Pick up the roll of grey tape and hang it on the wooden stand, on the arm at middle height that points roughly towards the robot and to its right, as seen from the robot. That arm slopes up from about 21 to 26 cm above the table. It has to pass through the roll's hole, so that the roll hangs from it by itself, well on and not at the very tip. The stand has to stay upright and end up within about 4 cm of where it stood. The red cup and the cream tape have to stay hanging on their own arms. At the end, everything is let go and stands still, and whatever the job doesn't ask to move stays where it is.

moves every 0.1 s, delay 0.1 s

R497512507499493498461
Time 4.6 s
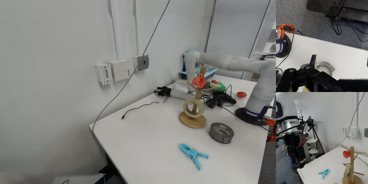C526 R626538315526596504441519422087e678453217

R494525514498486496461
R491536521497479494463
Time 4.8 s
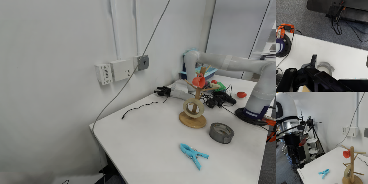C526 R626539316526596505444519419076e677452218

R489544524497476493473
R488547525496474492483
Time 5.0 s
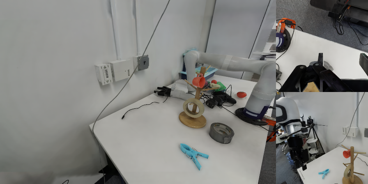C526 R624545320529596507454520414056e675451222

R488546526496474492492
R491533519497481495500
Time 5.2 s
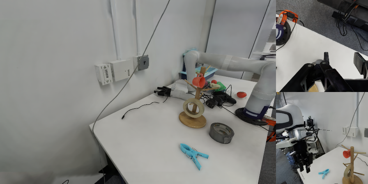C526 R622552323532594509466520408048e671449228

R491532519497481495500
R491532521497479495500
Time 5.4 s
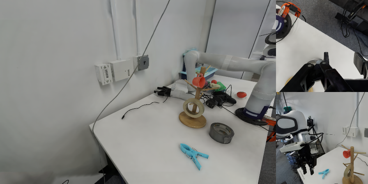C526 R621557325533594510474519405048e668448232

R493524518498483496500
R491529520497482495500
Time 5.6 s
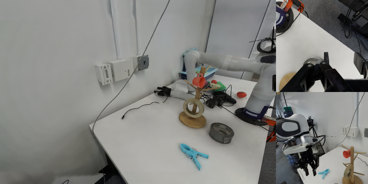C526 R619561328534593512484519403048e665448236

R490532522497480495500
R491525519498484496500
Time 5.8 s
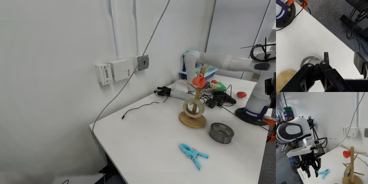C526 R618565330535592514493518402048e662447239

R490528521497482495500
R488531524497480494500
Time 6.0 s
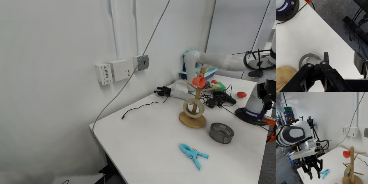C526 R617569332536592516500517401048e659447243

R490524521498484496500
R489528523497482495500
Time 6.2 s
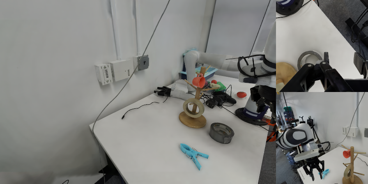C526 R616574335537591518510516402048e656448247

R489532525497480494500
R488536528497477493500
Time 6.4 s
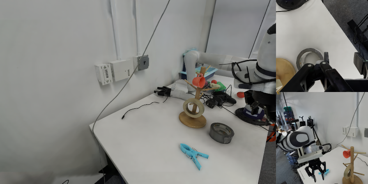C526 R614578338537591521519514403048e653449251

R487541528497475493500
R488542528496475493500
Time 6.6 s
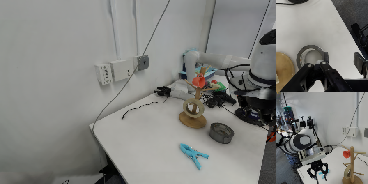C526 R613583341538589524530513406048e649450256

R490541526496475493500
R493529521497481495500
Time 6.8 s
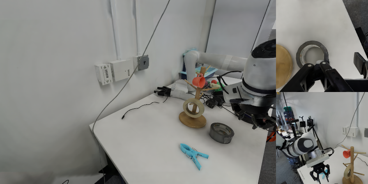C526 R611589344538589527542510410048e645452261

R495526519497483495500
R496522517498484496500
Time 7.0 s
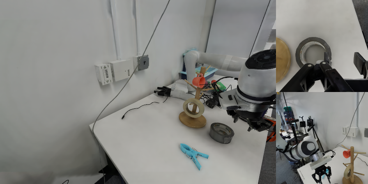C526 R610594346538588529550507413048e642453264

R497520516498484496500
R498516513498488497500
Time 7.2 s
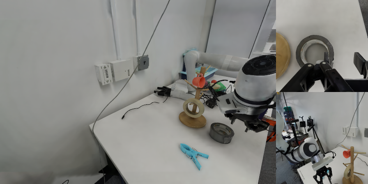C526 R610597347537588531556505417048e641455267

R499514511498489497500
R499512510499490498500
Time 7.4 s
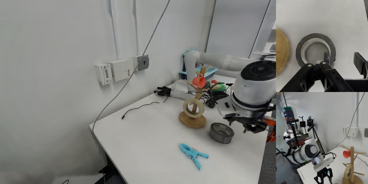C526 R610599348537587532560503420048e639456269

R500511510499490498500
R501511509499491498500
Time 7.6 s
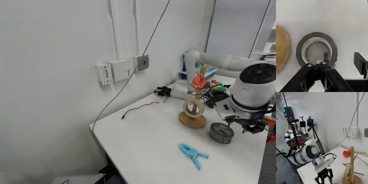C526 R609600349537587533564502423048e638456270

R501511508499491498500
R501510508499491498500
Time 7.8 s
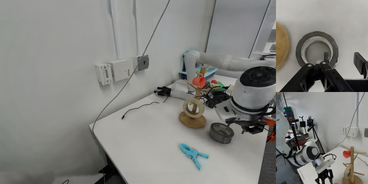C526 R609602350537587534566501425048e638457271

R501509507499492499500
R501506507499494499500
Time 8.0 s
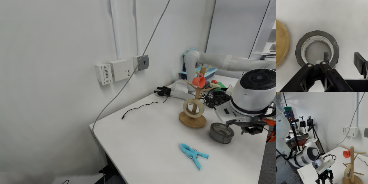C526 R610603350536586535569500428048e637458272

R500504506499496500500
R500502506
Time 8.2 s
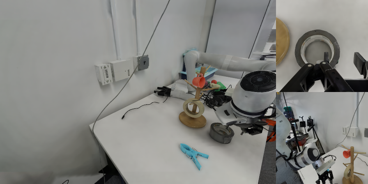C526 R610604350536586535570500429048e637458272

R500501505
R501500505
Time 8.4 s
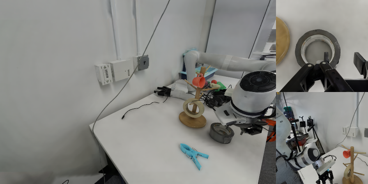C526 R609604350536587535570500429048e637458273

R501500504
R501500504
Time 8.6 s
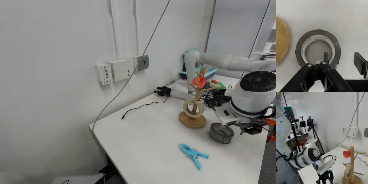C526 R610604351535587535571500429048e637458273

R501501503
R500501501
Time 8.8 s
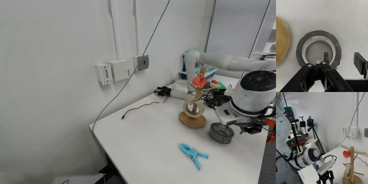C526 R610604351535587535571500430048e637458273

hold
hold
